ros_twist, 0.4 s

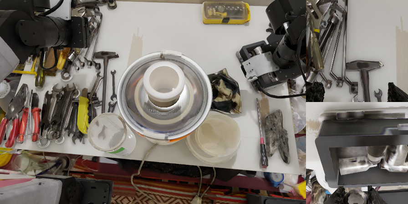R 386 -242 81, 16 -27 -95, 94 35 5, 22. L 406 309 186, 62 -1 -78, 0 -100 0, 56. Camera 86 67 600, 32 7 -94, 9 -100 -4

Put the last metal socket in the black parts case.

right_twist: {linear: {x: 0.001, y: -0.004, z: -0.041}, angular: {x: 0.02, y: 0.02, z: 0.00}}
right_gripper: {position: 0.015}
left_twist: {linear: {x: 0.000, y: 0.000, z: 0.000}, angular: {x: 0.00, y: 0.00, z: 0.00}}
left_gripper: {position: 0.056}
